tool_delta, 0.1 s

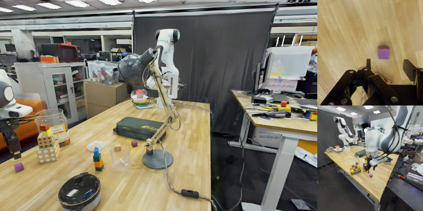R -584 398 558, 0 100 0, -79 0 61, 62. Camera 480, 1 30 95, 100 -2 0

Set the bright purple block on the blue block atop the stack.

R500500503500500500499
